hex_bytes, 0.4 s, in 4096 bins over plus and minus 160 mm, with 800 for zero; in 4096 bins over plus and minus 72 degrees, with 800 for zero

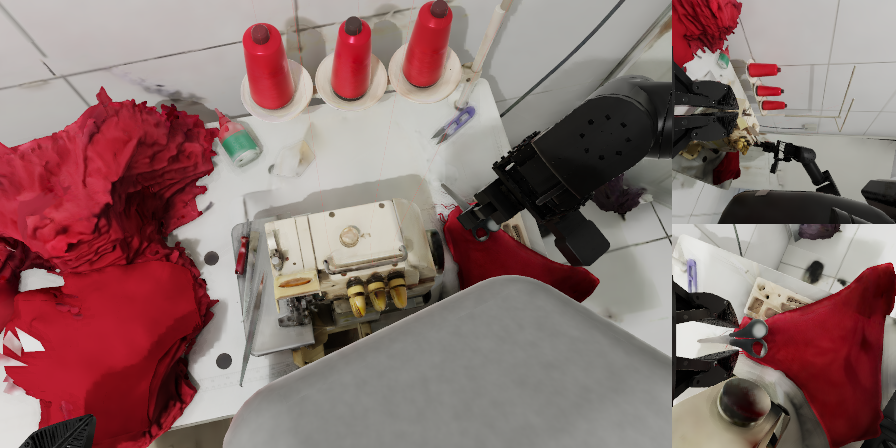R 233 778 264, -9 99 12, -78 1 -63, 30. L -256 532 -48, 63 9 77, 77 0 -63, 0. Camera 856, 0 95 30, 100 0 0

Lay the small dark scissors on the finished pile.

C5D84A7E08027F67A2BD9800800800800800800FFF
